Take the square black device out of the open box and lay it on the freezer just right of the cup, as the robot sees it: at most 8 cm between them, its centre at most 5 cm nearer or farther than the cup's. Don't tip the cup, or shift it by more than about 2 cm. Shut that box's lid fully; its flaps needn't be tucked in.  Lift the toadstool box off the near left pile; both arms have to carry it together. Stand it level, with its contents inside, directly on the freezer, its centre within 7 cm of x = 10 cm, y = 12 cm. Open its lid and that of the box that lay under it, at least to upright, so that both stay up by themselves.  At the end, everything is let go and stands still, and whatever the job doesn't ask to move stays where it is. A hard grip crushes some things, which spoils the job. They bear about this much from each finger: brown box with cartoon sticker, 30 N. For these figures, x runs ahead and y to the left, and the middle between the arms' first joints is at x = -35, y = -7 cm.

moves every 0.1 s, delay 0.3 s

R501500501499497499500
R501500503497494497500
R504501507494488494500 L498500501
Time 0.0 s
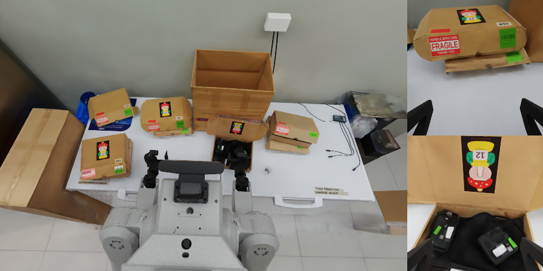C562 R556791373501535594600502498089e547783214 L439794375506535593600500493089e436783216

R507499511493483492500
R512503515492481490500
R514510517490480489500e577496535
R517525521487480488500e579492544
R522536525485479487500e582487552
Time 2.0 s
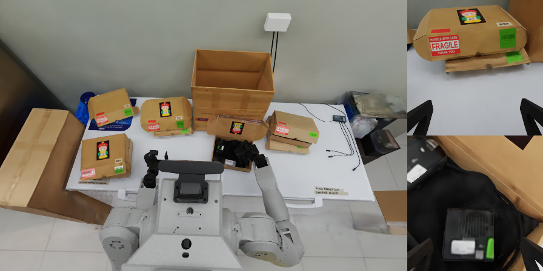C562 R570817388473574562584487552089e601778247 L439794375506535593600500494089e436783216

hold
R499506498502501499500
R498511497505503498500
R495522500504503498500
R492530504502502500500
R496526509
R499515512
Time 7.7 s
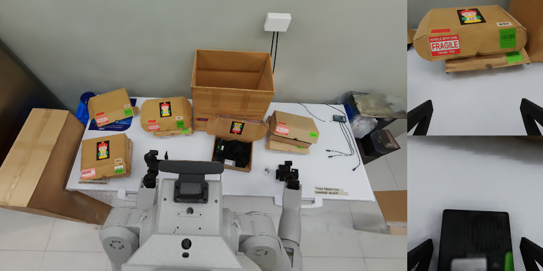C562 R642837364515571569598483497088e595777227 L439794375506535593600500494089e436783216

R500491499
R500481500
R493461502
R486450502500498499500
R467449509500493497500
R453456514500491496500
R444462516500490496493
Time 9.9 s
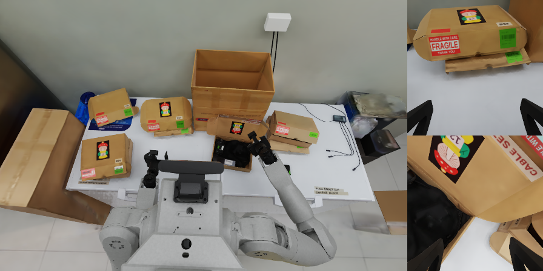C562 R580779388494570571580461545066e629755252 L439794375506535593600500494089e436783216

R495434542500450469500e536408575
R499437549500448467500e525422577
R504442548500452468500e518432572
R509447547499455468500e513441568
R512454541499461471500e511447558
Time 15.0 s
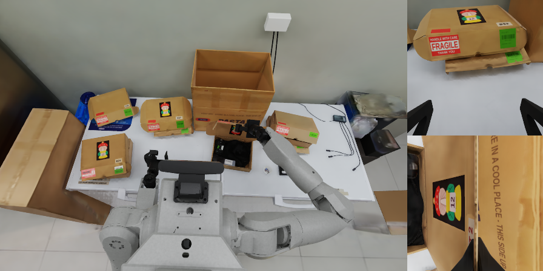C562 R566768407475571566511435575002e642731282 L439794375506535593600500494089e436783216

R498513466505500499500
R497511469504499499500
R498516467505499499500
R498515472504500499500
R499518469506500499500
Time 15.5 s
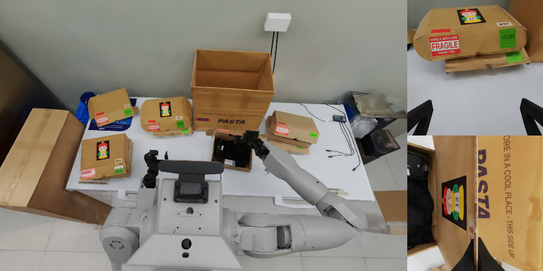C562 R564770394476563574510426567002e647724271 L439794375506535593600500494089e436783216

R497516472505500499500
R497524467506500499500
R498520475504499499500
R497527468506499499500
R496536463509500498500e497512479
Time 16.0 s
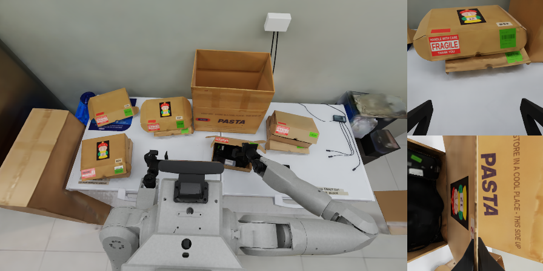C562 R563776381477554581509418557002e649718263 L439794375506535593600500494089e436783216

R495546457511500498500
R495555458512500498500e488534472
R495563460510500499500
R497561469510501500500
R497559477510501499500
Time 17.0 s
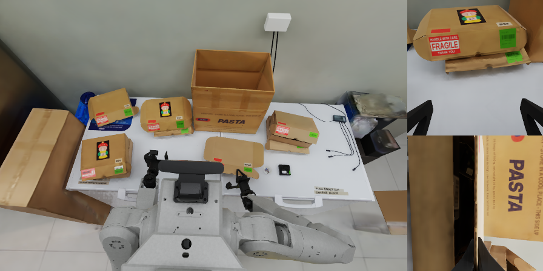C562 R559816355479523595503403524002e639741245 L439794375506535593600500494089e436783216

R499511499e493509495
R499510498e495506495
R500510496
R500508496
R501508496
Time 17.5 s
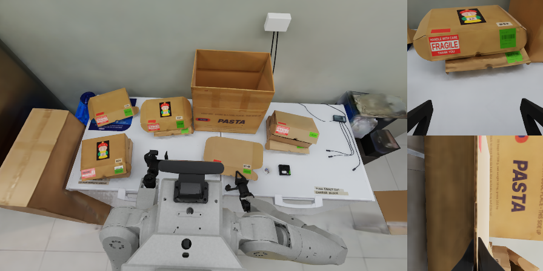C562 R559822355479518596503402519002e635746244 L439794375506535593600500494089e436783216

R501508496
R501508496
R501507496
R501507496
R501509495498500500530 L495497499499501501500
R502511494498500500530 L490495497499503501500
R506505478500500500522 L479489494498506503500
R508496466502500501506 L470485491497509505500
R501480464501498500500 L464484489496510506500
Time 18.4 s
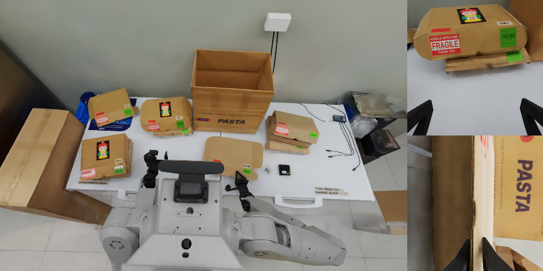C562 R560825354479522595502403523020e634746242 L438794375507536593600500493089e434782216

R496468470499495499500 L464486488496511506500
R481449491499492499500 L465489490496511506500
R474440509500491499500e517471513 L463492491495511506500
R460447523501490499495e506492515 L462495492495511506500
R451460526500489499495 L461498493496510506500
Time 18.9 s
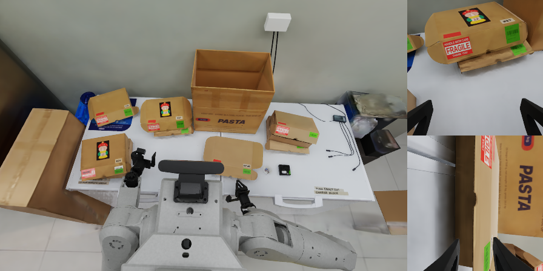C562 R558821338475526593502404528034e638739239 L422786372519541589597506477089e414779216

R442477528498488500490 L460502494495510506500
R441478535500489500493 L461503494495510505500
R442481537500489501490 L459503496496509505500
R460484526502493501494 L475503497498505504500
R459485527502493501500e479531517 L476505497497506503500
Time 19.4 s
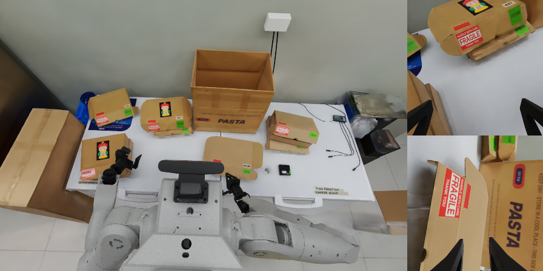C562 R538807347460535585491407535024e640738246 L403784369530550581590512459089e391770217

R451490527499490500494 L473504496496509503500
R441490531498489500494 L457505496495509505500
R436482535500489501494 L452501498497508507500
R435482533500489501500 L459504497496509505500e475483511
R436485530500489501500 L461506496495510505500e478485513
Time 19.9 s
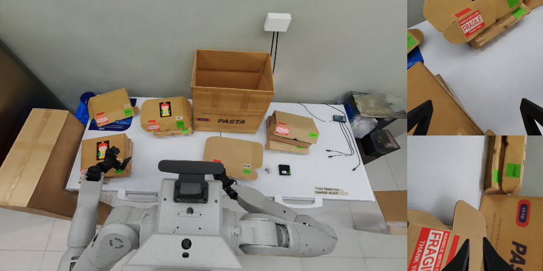C562 R516807358448543574483410540012e629755256 L388785368538556574583514446089e377761219

R435487526500489501500 L458504497496509505500
R435488523500489501500 L457502498496509505500
R435488521499490501500e449525537 L456500499497509506500
R434488517499490501494e447522534 L457501499496509505500
R431490514499490501494 L458503497496509505500e482487519
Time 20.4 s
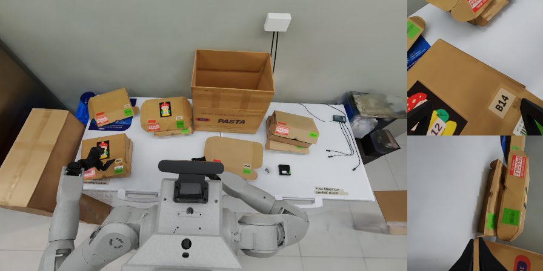C562 R485806369436549559474414543005e610771275 L367787366545564563572517432089e364752225

R429493511498489500500 L457502497496509505500e484488520
R429490513499489500500 L458500499497508505500
R430488514499490501500 L457499500497508505500
R431489513498490501500 L458498501497509505500
R430491511498490501500 L457499501496510505500
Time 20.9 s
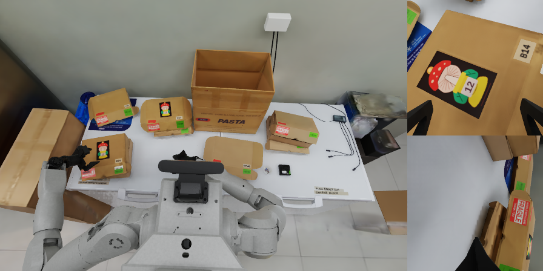C562 R455807374428555543463418543000e586779292 L346789364549571551558517420089e354743234

R433492510498491501500 L458502500496510505500
R455490509500494502500 L473498503498505504500
R456490508500494501500 L474499504498506504500
R472493506500496501500 L486502502499506502500
R462499509499495500500e461493513 L474506500497507504500
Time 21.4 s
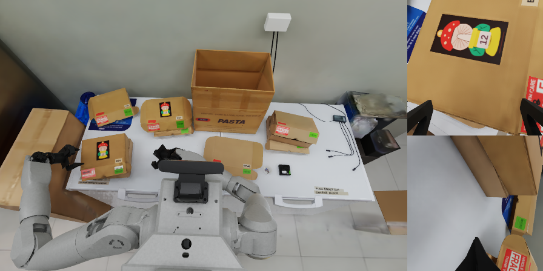C562 R425807378423558527455421542000e560780307 L326790363550578538543516411089e346734246

R447492507498492501500 L470506502497509505500
R436495509497491500500 L465511502496511507500
R445486507499492502500e449480520 L473501507499508505500
R459485507500495502500e464483516 L480496508500505503500
R480489506501498502500 L489494507
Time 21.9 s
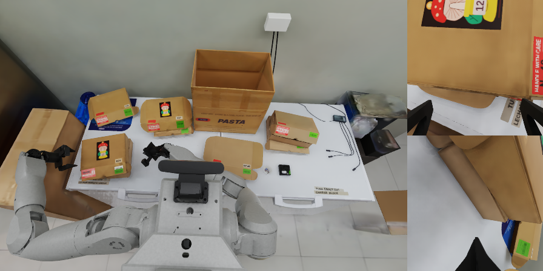C562 R407811380423562516448425541000e543777314 L316796362550583526529512405089e342729255

R496495507 L496495505
R503498506 L499498502
R502498505
R500496504
R499496503
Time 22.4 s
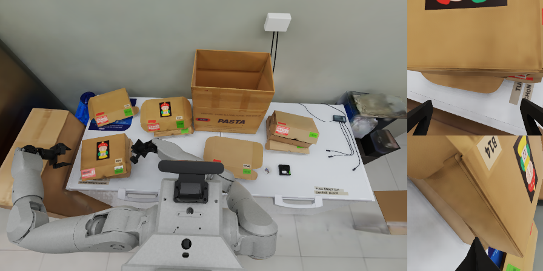C562 R393807381421561509446425538000e529771320 L309796364548585523523513404089e341726263

R500497502
R500498501
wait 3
R498502500 L501505500
R495504499 L502509500
R490508498 L503520501
R487512497 L504528502
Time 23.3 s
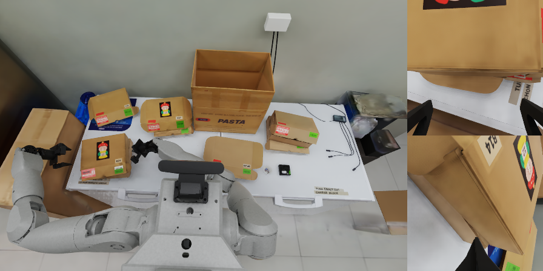C562 R393807381421560510447424538000e529771320 L309796364548585523523513403089e341726263

R483510493 L506534502
R483509493e487494504 L507534503
R486506496e491493506 L510522505
R490504499 L513511508
R488496502 L514503507
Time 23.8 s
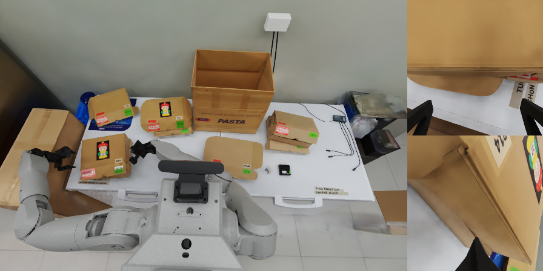C562 R389811381421560510447424538000e526771319 L310808363548585521522512403089e343731265

R485495496500500501500 L514501506
R481491488500498503500 L518500506501500498500
R478488484500497504500e491494503 L519502504502500497500
R473483479499496506500e489493504 L525500508503500495500
R468478473499494507500 L532498513505500493500
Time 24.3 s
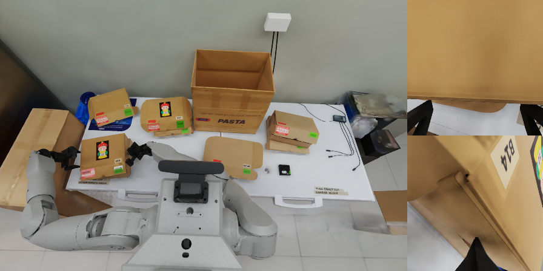C562 R384814380421561510447424538000e521769320 L316812366548585522522513403089e345735266

R467472472499494508500 L531495515505501493500
R466466471499494509500 L530490517506501492500
R467457470499494509500 L529480517506501492500
R468449470499494509500 L529471516506501492500e494488492
R467444469499494510500e495491509 L528467516507502493500e493485492
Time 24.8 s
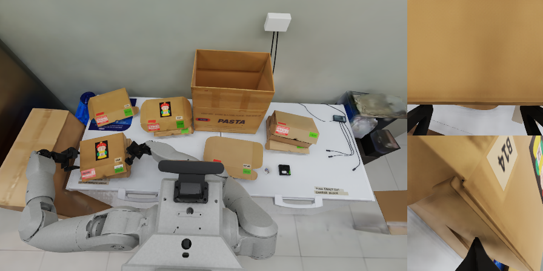C562 R383814381421561511447424538000e521767323 L316812365546586522523512404089e345734264

R465440470499494512500e495489510 L525464518507502494500
R465447471500493511500 L525474519507502493500
R466454471500493511500 L526485518507501493500
R466462468499493511500 L525491516506502493500
R466464467499494511500 L525492515506502493500
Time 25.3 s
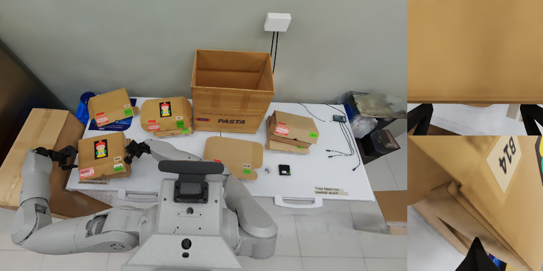C562 R384808381423563511445426539000e523765326 L317804365546586521524511403089e342729261

R465463467499494512500 L525490516506502493500
R465462468499494512500 L525488517507502493500
R465462468499493512500 L525488517507502493500
R465462469499493512500 L525488517507502493500
R465462469499494512500 L525489516507502493500
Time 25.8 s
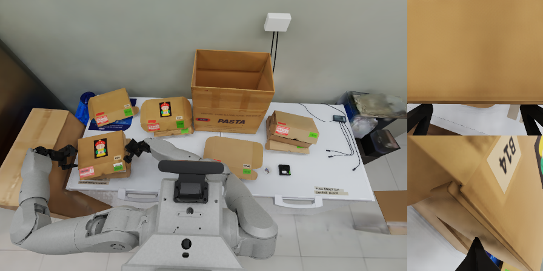C562 R385807382424564511444427539000e524764327 L317804365546586521524511404089e342729261

R472462468499493512500 L532488516507502493500
R479462468499493512500 L540489515506501493500
R491464470499493512500 L553490514506501493500
R499466469498492511500 L561490512506501492500
R497467468498492511500 L560492510506501492500
R497467468498492511500 L560491510506501492500
R499466467498492512500e521501502 L562489509505502492500
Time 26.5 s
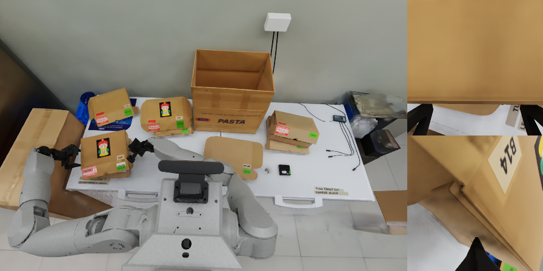C562 R391806382423563511444426538000e530765327 L323802365546586522524511404089e342728258

R499465467498492512500e522501502 L563488509505502492500
R500466470499492511500 L564486511506501492500
R500466471499491511500 L565486510506501492500
R498467469498491511500 L563486509506502492500
R499468469498491510500 L564486509506502492500
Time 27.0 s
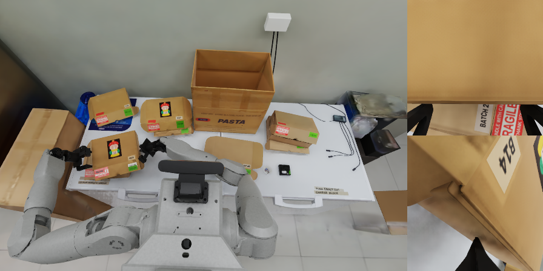C562 R407806382423564510444426538000e546767328 L340803364546586522526511404089e344731250

R500468469498491509500 L565485508505502492500
R497468470498491509500 L563485509505502492500
R498470471498491508500 L564485509505503492500
R499471471498492508500 L565484509505503492500
R497470471498492509500 L564484508505503492500
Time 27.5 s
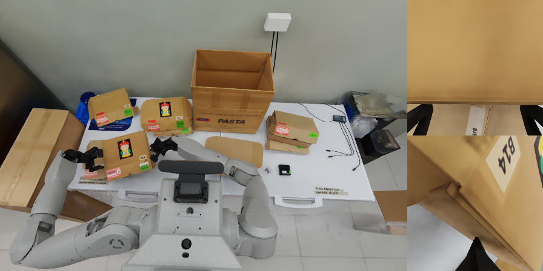C562 R424806383425566508441428536000e560766327 L357804363545586524529511405089e346733245

R497472473498491509500 L565484508506502492500
R498472473497491509500 L566484508505502492500
R496472473497492509500e511501495 L564483508505503491500
R496472473498492509500e511502494 L564480509506503491500
R497474473498492510500 L565479509505503492500
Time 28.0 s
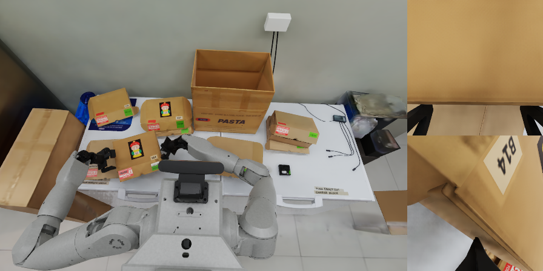C562 R440807384429570506436432535000e573764326 L373806362544586524531511405089e347735243

R495477473497492509500 L564481507505503492500
R496479473497492509500 L565480507505504491500
R497478474497492509500 L565479508505504492500
R494476474497492509500 L563479508506504492500
R493481475497492509500 L562482508506504491500
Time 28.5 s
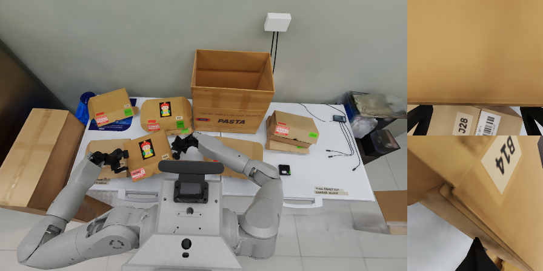C562 R456807385432573504432435534000e585762324 L390808362544586525533510406089e349739244

R492486476498492510500 L562488508506503491500
R486486474497493510500 L557488507505503491500
R478496473497493512500 L550495506505504491500
R471506472497494513500 L544504507506504491500
R467503470496494513500 L539500506505504491500
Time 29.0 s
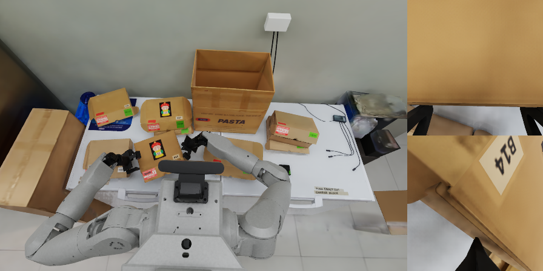C562 R472809387436576502428439533000e594759321 L406811363543586526535510407089e351744247

R464502469496494512500e486516491 L538501504504504490500
R460499471497494513500e483516493 L535498507505504491500
R458499473497494513500 L533498510506504491500
R458491471496494513500 L533491507506504490500
R456487472497494513500 L532489507506504490500
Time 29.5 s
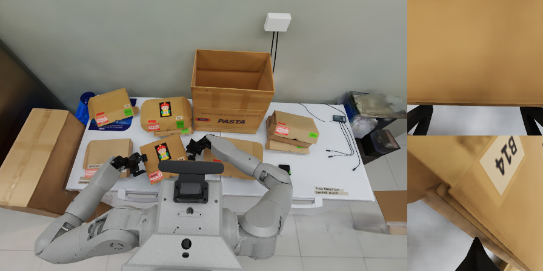C562 R478820387436577502428439532000e596761318 L412822362543586526535510407089e355750248

R455486473497494513500 L531488508506504491500
R455488473497494513500 L532490508505503491500
R455484472497494513500 L532487507505503491500
R456482471497494513500 L532484507505503491500
R456482471497494513500 L531485506505504491500
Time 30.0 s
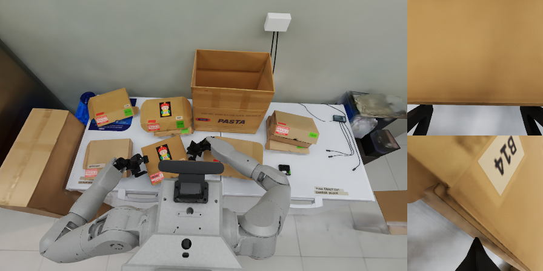C562 R478827387436577502428439533000e594763316 L412828363544586526534511407089e358753248

R456484470497494512500 L531487506505504491500
R456486469496493512500 L530488504504503492500
R456485470496493512500 L531490503503502492500
R456482470497494512500 L530489503503502492500
R455479470497494512500 L530489503503502492500
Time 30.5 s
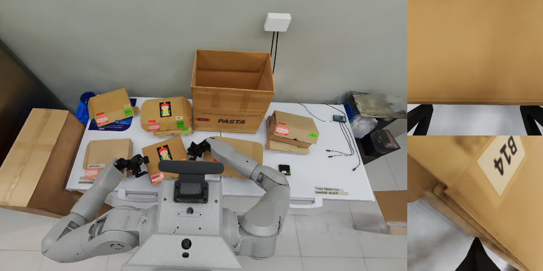C562 R479830387436577502428439533000e593763316 L413829363544586527534512407089e358754248

R455479470497494512500 L530489502503502492500
R455480469497494512500 L530489502503502492500
R455480469497494512500 L530489502503502492500
R455479470497494512500 L530489502503502492500
R455480470496494513500 L530489502503502492500
R455480470496494513500 L530489502503502492500
R463482475497495511500 L522491502503502493500
R471485481498496509500 L515493501502502495500
R483488490499498507500 L504496501502501497500
R494492498500499504500 L493499500501500500500
R504488503500500504500 L486497497
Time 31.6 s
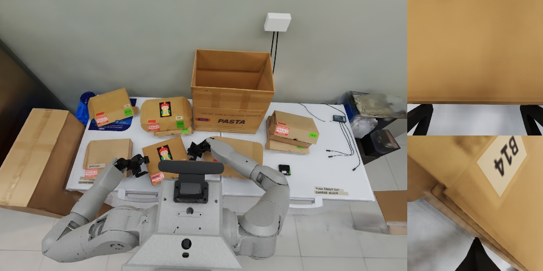C562 R479831387436577502427439532000e593764316 L413829363545586526533512406089e358754248

R514485507500501503500 L481496494
R514467507497505504500 L481484494501498500500
R512452507495510505500 L487474492501496500500
R508457498493515507500 L492466490502494498500
R506472486491517508500 L494467487502492497500
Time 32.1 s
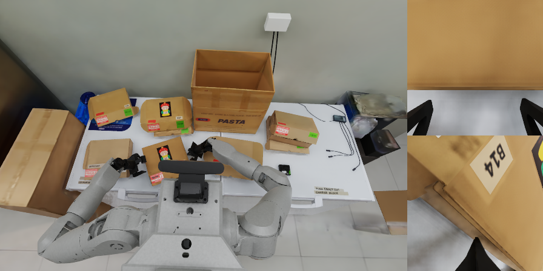C562 R479827385432573500431436534000e596763315 L408826364546584528533513407089e356751247

R505494483493510505500e511508478 L497484487500494497500
R504508474491510505500e509512472 L494495479501492496485
R504506475489516507500 L488496474504487494485
R501502470488518510500 L480497467506483492479e533510438
R504507468488518510500 L480504462505482491488e544515434
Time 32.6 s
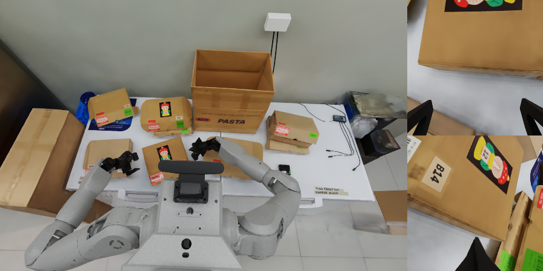C562 R483810385424565510450433555000e606761307 L403811362545581537543517411085e354744238

R506511469487519509500 L479508459505481490480e554519433
R505511467487518509500 L476507459506480490487e561520436
R502508466488518510500 L473505460507479490480e567520439
R502507467488518510500 L470503460508477490488e574521443
R503508467487518510500 L469505458509476490481e581522447
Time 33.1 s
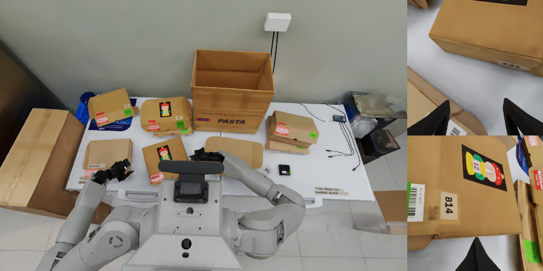C562 R484810373419553524484440578000e610767290 L394810353544573552562518424050e366749218

R503509467487518509500 L467505456509475489488e587522451
R502510469488517509500e495511452 L464508456510474489483e591524459
R500508477492510506500e494508466 L471507464507479491490e580524472
R500508478491513507500 L468510463507478490494e581525478
R497509477489517509500 L465516465508477490500e580527488
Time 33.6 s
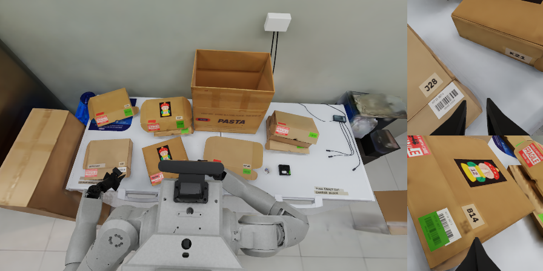C562 R485812360421544542521456587000e611771270 L385810343537563568579517441018e386756202

R496511472488519511500 L461520468509475489500e576528497
R491521467486517511500 L457528477509475489490e567532510
R490525470486518511500 L455535483509476489490e555533521
R488529479487518510500 L456540491509478490500e540532529
R486532482488517510500 L465538499507483491500
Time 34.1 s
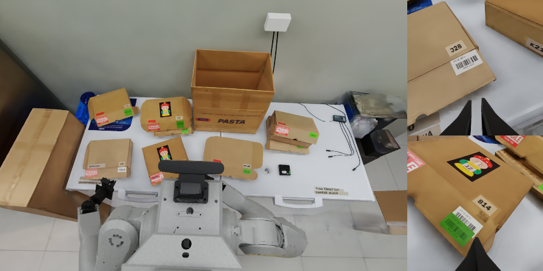C562 R486816351428540557551474582000e606775251 L372814333524553581593512464005e409764196

R488525487491512507500 L479524504504490494500
R491516491494508505500 L484511506503494498500
R495506496498504503500 L491503502502496500500
R500503501 L496502499
R501502501
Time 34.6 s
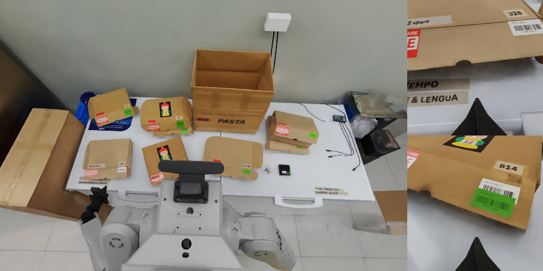C562 R480829341439541567573498568000e593780235 L355829330507542590600500492000e423775205

hold
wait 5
R498502504 L500499505
R496504507499501499500 L501499509500501500500
R491507516 L501498520
R486507523500502500500 L501497529500502499500
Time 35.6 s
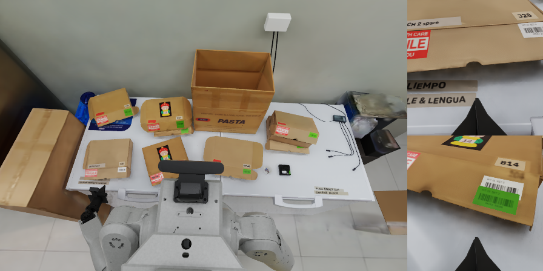C562 R480830341440541569575500566000e590781233 L353830331504541591600501495000e423776207

R486505528 L500499534
R487504527 L497501533
R490491520 L496492525
R494481515 L497481520
R494464511 L499462517502501501500
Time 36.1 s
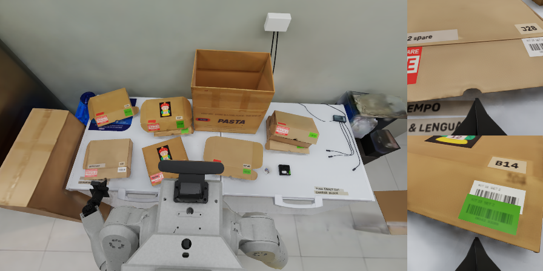C562 R476834350442541570577500564000e584784238 L354829341506540591600500494000e421779212

R495457510502500502500 L498450515503501501500
R494446512503500503500 L498442517503501501500
R494442513503500503500e494503504 L498441519503501501500
R492440520503500502500e488505510 L498441526503501501500
R489441524502500502500 L497443531503501501500
